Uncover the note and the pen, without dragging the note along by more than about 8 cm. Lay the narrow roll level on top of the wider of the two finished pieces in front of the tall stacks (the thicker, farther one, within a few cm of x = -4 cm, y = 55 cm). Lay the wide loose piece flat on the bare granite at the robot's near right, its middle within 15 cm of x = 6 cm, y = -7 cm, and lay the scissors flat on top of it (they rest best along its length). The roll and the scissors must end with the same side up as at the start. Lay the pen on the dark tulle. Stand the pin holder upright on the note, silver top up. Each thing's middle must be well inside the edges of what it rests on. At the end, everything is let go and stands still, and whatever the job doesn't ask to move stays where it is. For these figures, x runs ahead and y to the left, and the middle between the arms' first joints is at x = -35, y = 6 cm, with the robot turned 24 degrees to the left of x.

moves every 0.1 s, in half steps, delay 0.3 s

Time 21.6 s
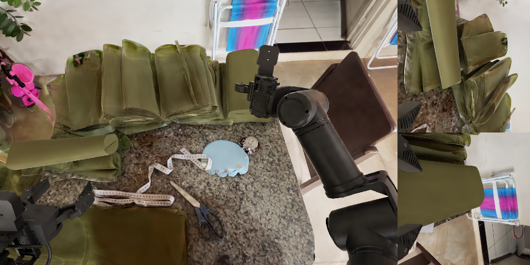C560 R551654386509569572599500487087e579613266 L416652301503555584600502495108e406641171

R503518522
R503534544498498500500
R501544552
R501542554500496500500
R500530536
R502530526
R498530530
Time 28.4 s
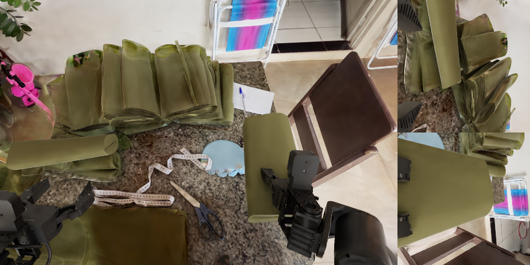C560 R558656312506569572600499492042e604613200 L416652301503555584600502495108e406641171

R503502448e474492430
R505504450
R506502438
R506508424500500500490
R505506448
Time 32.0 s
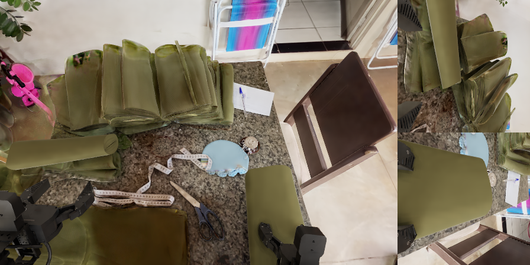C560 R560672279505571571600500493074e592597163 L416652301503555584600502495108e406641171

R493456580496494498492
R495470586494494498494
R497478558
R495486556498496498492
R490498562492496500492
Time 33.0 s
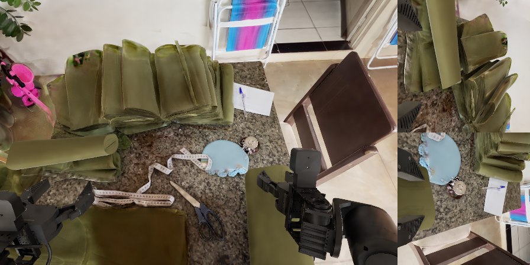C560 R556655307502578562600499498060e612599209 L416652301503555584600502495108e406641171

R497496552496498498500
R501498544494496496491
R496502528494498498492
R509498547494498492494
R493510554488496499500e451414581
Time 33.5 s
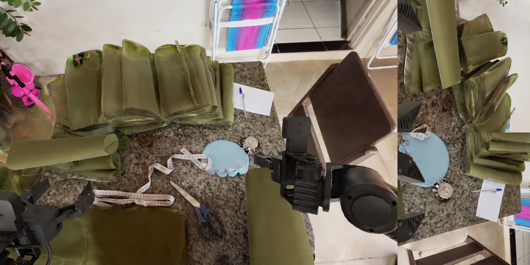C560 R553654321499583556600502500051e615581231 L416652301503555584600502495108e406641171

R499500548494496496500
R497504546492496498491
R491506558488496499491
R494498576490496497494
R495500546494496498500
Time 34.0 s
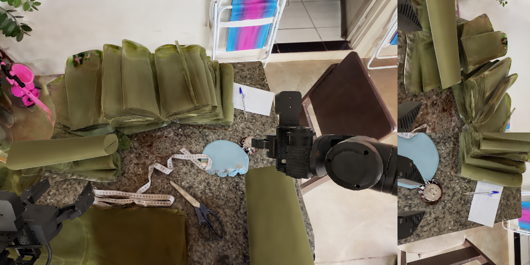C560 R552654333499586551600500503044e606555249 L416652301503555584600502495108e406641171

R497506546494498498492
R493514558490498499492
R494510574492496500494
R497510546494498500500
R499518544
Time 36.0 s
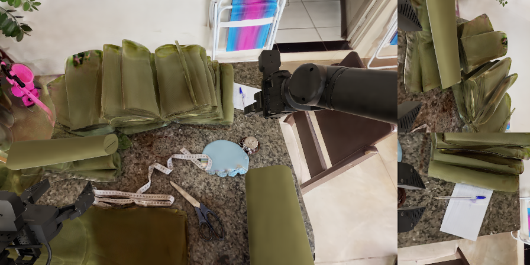C560 R549658361497591540600500507030e582549273 L416652301503555584600502495108e406641171

R587450479506498498500e570494436
R592448469508498500500e579504422
R590452461508498500500e581518413
R581462453508494502500e580536406
R567472452510492505500e574554404
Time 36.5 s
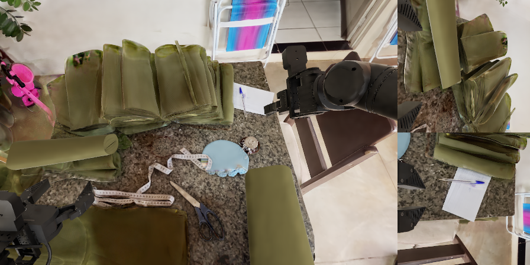C560 R566650358498590543600497509030e594549263 L416652301503555584600502495108e406641171

R547482455510492505500e563574410
R522490461512490507500e549594421
R498496472514488507500e534608432
R475500485516488507500e517616451
R460500498518488507500e502620468
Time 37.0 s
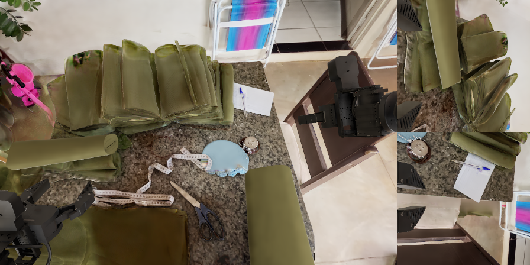C560 R584644345495587549599496516030e611561241 L416652301503555584600502495108e406641171

R439492513518486507500e487618489
R431482522518486507500e476608505
R428476528518486505500e467594516
R432472528518488503500e465580520
R438472526516492503500e467562522
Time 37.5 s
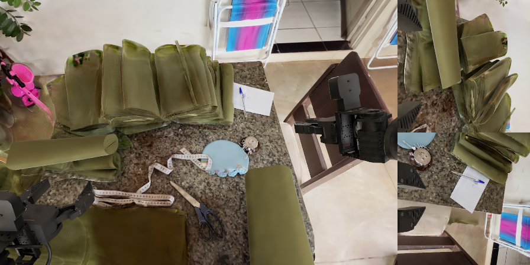C560 R580645343488581558597497525030e614587231 L416652301503555584600502495108e406641171

R451476521512494503500e473542520
R471484514508496502500e483524513
R488490505e494510506
R496496502
R498496502
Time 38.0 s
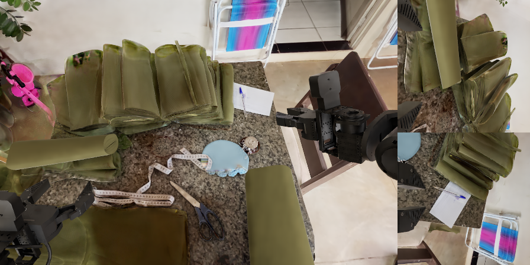C560 R565640349480572566594495533030e606606236 L416652301503555584600502495108e406641171

hold
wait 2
R487518519492506500500
R476538537484512499500
R465542548482512499500
R463538552482514499500e455490584
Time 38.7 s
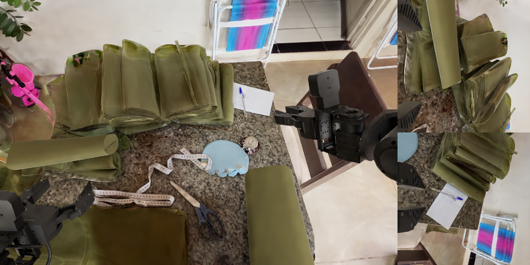C560 R563640350481572567594495533030e605607238 L416652301503555584600502495108e406641171

R463538552482514501500e455482580
R484522531490508499500
R478522529490508499500
R480534537484512499500
R466538538484510501500e452480559
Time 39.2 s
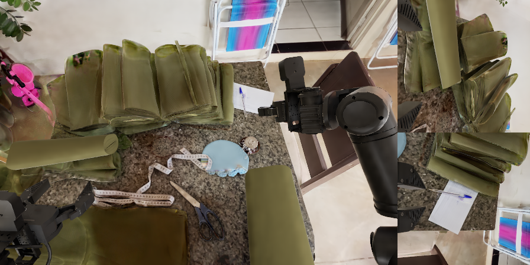C560 R556651360489582556597498522030e594607257 L416652301503555584600502495108e406641171

R478524535488510499500e467472546
R488520527490508497500
R489516521492508500500
R491514518494506500500
R493512514496504500500
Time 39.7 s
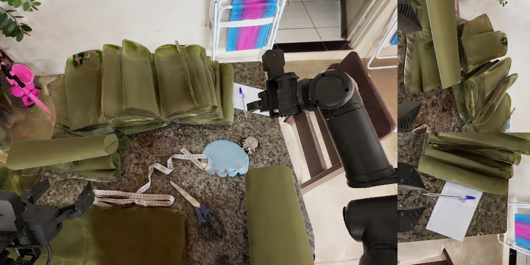C560 R551659368494588547599500514030e583605268 L416652301503555584600502495108e406641171

R493510512496504500500
R493508510e491480516
R493508510496504500500e493478514
R503510510494504498500
R499506510
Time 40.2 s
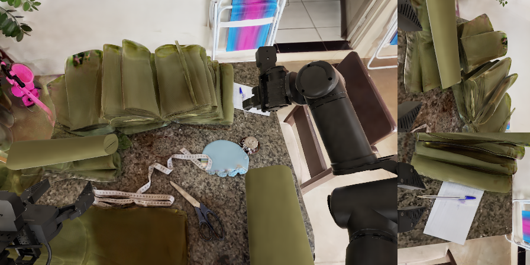C560 R548662372496590543600500510030e577603274 L416652301503555584600502495108e406641171

R496502506
hold
hold
hold
hold
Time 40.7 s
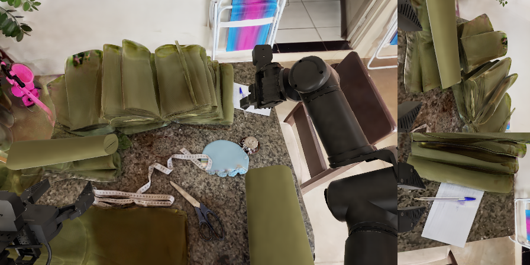C560 R548664373497591540600500508030e575599277 L416652301503555584600502495108e406641171

R499522510
R499542520
R499554522
R501548520
R501536514500502500500
R501528512
R499526510
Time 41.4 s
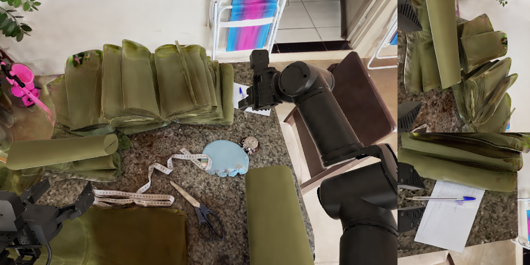C560 R547672378497591541600500508030e571599278 L416652301503555584600502495108e406641171

R500518506
R500514504
R500514506
R500516506
R500510504
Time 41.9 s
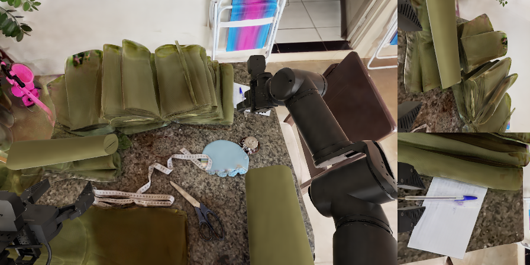C560 R547679380497591541600500507030e567600280 L416652301503555584600502495108e406641171

R502510502
R500512504
R500514504
R500508504500500500469
R502502502500500498469
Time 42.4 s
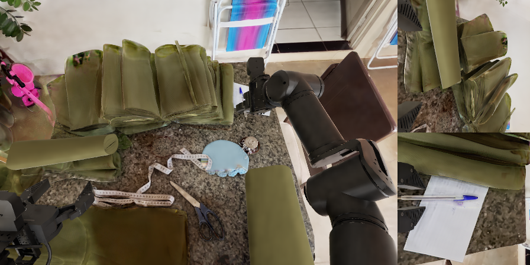C560 R547682381497591541600500507030e565600280 L416652301503555584600502495108e406641171

R500500500500502498480
R500500500500502500493
R498500500500500502493
R500500500500500500492
hold
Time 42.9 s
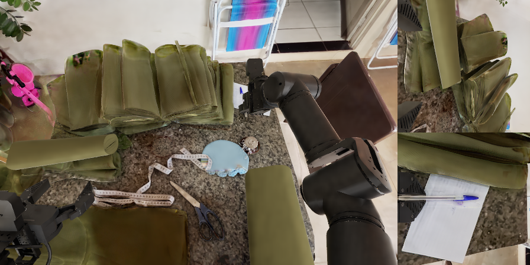C560 R548683382498591541600499507008e564600281 L416652301503555584600502495108e406641171

hold
hold
hold
R501476482
R502452464
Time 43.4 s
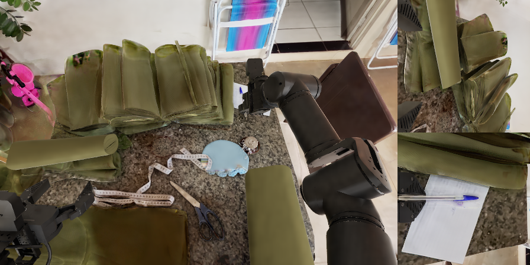C560 R547683382498591541600500507008e565600280 L416652301503555584600502495108e406641171

R507426452
R507414442
R494414436502496502492
R482422431
R470448436500484500492
R461470446500474500492
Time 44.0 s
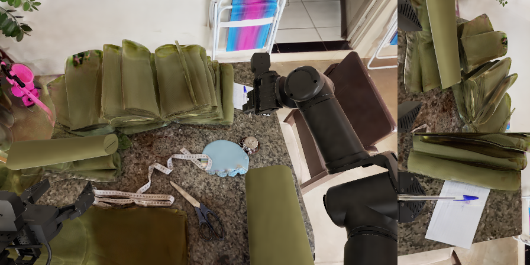C560 R548667370498592540600499506008e576603274 L416652301503555584600502495108e406641171

R463480452500476500492
R459484454500476500492e529486488
R453488451500476500492e527482490
R453488451502476498492
R470494468502484498492
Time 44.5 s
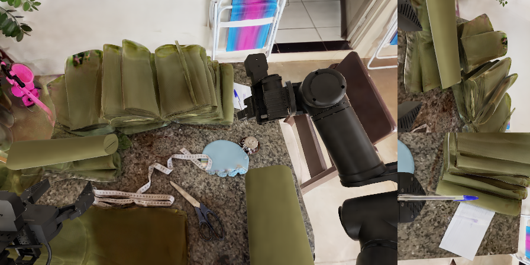C560 R538656355490592539597501523008e583605269 L416652301503555584600502495108e406641171

R470496466500484498492
R458494456498478498492e512484499
R447494447500474500492e514482499
R472494470502484500492
R470496466500484500492
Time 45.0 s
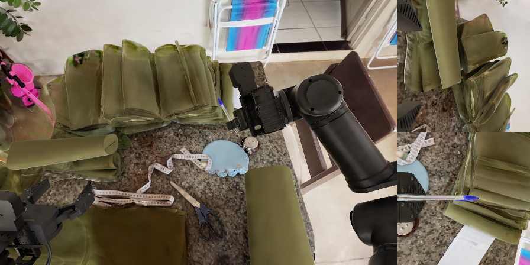C560 R528654345484591537592500540008e586603267 L416652301503555584600502495108e406641171

R461496454500478498492
R449496443500474498492
R468498466500484500492e508482502
R468502464500486500492e510480503
R466500456500484498492
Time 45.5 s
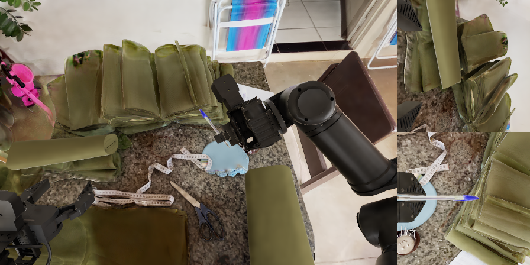C560 R518652334477591534583500556008e588601267 L416652301503555584600502495108e406641171

R451502441500478500492
R468500464500486500492
R468506460500486500492
R461508450500484500492e500494504
R454510437498480500492e498492506
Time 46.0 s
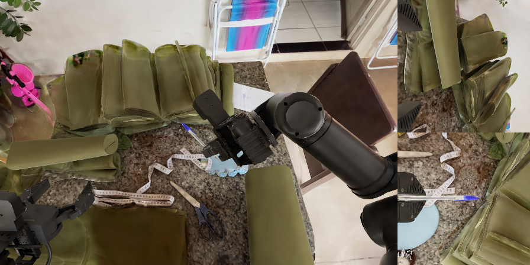C560 R508652324472591530574500567008e589599267 L416652301503555584600502495108e406641171

R474504462500486498492
R472506460500486500492
R461508448500484500492
R454512435500480500492
R468510456500486500492
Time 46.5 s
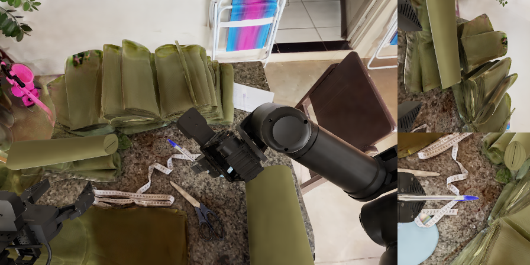C560 R500654313469591526565500576008e588599268 L416652301503555584600502495108e406641171

R472510458500488500492e492498508
R465512448500484500492e487498511
R458512437498480500492
R470506460498486500492
R470506460500486500492
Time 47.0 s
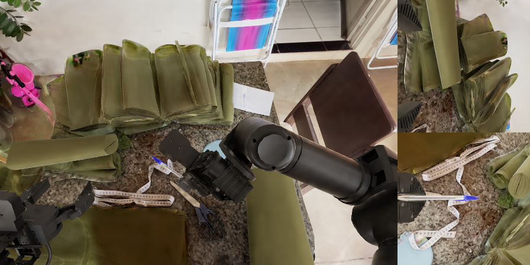C560 R491656301466591523555500584008e585602269 L416652301503555584600502495108e406641171

R463508448502484500492
R456512435500480500492
R470510456498486500492
R472508458500488500492
R465510448500484500492e471504514
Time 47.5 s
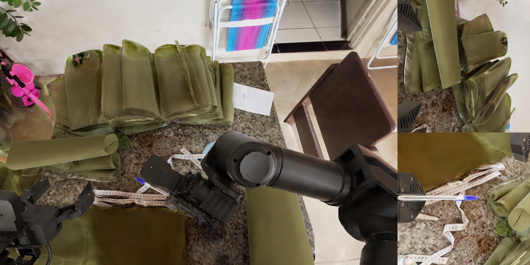C560 R482658289463591518543500590008e580604272 L416652301503555584600502495108e406641171

R456514433498480500492e463506518
R472508458500486500492
R472508458500486500492
R465512448500482500492
R458516435500480500492
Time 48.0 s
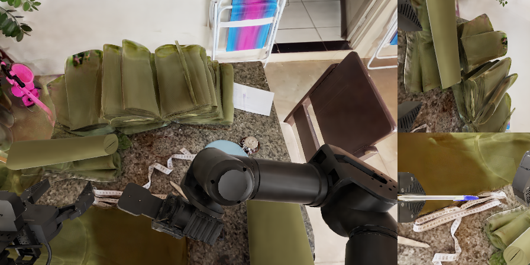C560 R473661277461591512531500595008e572606274 L416652301503555584600502495108e406641171

R474510456500488500492
R486530463498492500492
R490546467
R491550455498494498492e491526487
R494534466e492512494
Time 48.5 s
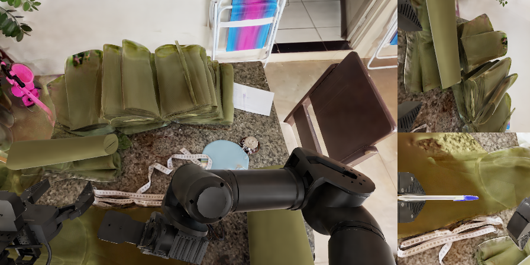C560 R466663266460591508520500598008e565609276 L416652301503555584600502495108e406641171

R497528476
R499530484
R501528484
R503522486
R503518488
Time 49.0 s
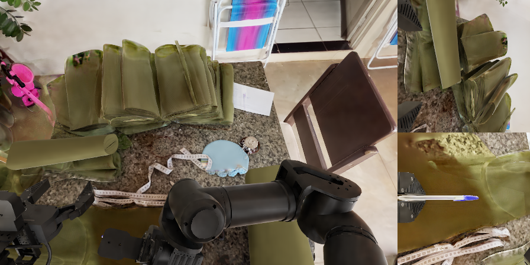C560 R464673261460591508517499598008e563615273 L416652301503555584600502495108e406641171

R502516492
R504516494
R504518496
R504520496
R504514496e506496502
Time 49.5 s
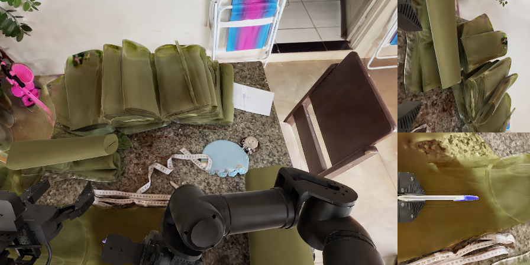C560 R464678259460591508517499599008e564618270 L416652301503555584600502495108e406641171

R504506496498498500520e504492504
R504502500500498500520
R502500500500500500517
R502500500500500500507
hold
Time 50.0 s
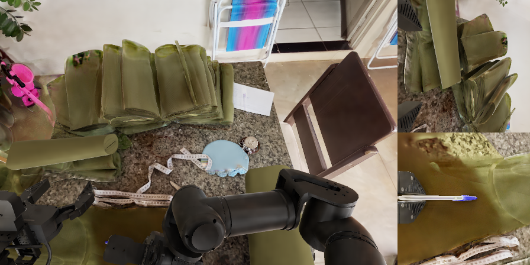C560 R464681258460591507517500599015e564618270 L416652301503555584600502495108e406641171

hold
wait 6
R500472504498504498500
R500444508496508496500
R502422526498516494500
R512416535496520492500
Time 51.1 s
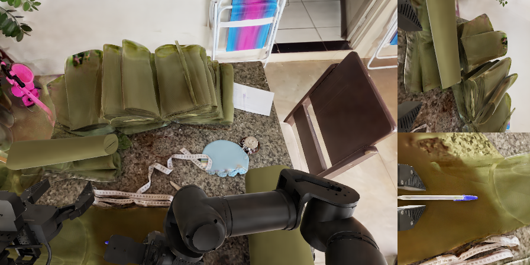C560 R465680258460592506517501599026e565617271 L416652301503555584600502495108e406641171

R524442539497524490509
R534470544495530488509
R550492541491532483514
R555498545493532484510e533448512
R557500545493532484513e537442512
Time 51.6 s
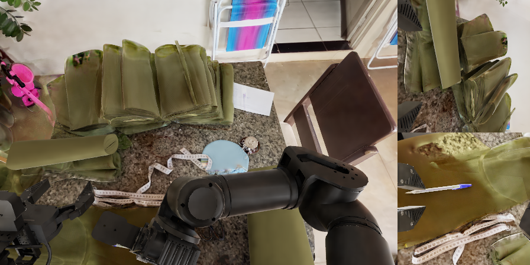C560 R469664263469595507534504594030e563607277 L416652301503555584600502495108e406641171

R561498548493532484509
R559498548493532484513
R559500546493532486510e530454502
R556500543493530486513e528446504
R552498541495526486509
